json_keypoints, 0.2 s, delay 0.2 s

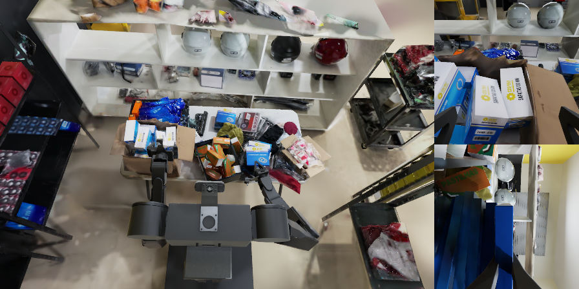R 440 -254 175, 95 30 -6, 5 2 100, 9. L 441 241 366, 94 3 -34, 3 -100 -2, 99. Camera -174 -9 1439, 50 -1 -87, 2 -100 2
{"right": {"points": [326.1, -289.7, 182.1, 439.5, -253.8, 160.9, 441.1, -253.2, 189.4]}, "left": {"points": [327.5, 237.4, 406.0, 442.3, 181.8, 364.8, 438.7, 301.1, 366.8]}}

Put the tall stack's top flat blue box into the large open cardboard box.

{"right": {"points": [325.6, -290.4, 192.1, 439.6, -255.8, 174.7, 440.8, -255.4, 194.7]}}
